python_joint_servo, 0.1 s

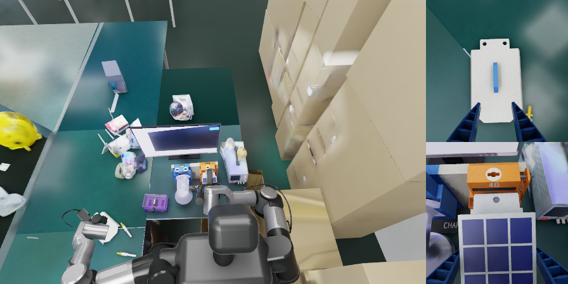R joints -68 -22 62 -108 -26 103 -6, 415 30 231, 60 2 -80, 3 -100 0, 84. L joints 38 85 12 -96 60 39 31, 245 655 155, 32 38 -87, 77 -64 0, 37. Camera -94 36 1450, 55 -3 -83, -5 -100 0
right.servo_j([-1.193, -0.387, 1.088, -1.892, -0.450, 1.792, -0.112])
right.gripper.move(0.084)
left.servo_j([0.665, 1.478, 0.211, -1.681, 1.050, 0.687, 0.540])
left.gripper.move(0.037)

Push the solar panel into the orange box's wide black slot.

right.servo_j([-1.227, -0.393, 1.128, -1.879, -0.477, 1.765, -0.071])
right.gripper.move(0.066)
left.gripper.move(0.036)
